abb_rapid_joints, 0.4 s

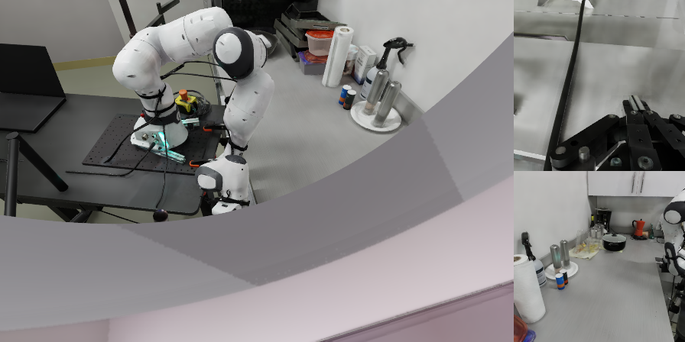R joints 0 67 -33 -135 5 207 53, 318 -384 -101, 1 -53 -85, 93 32 -18, 0. Camera 440 -747 795, -7 63 -77, 99 11 0
MoveAbsJ [0.4,67.5,-33.3,-134.7,4.6,207.0,53.3], vmax, fine, tool0;
g_MoveTo 0.2;

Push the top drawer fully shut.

MoveAbsJ [1.1,74.0,-35.8,-128.2,6.4,207.4,53.6], vmax, fine, tool0;
g_MoveTo 0.0;
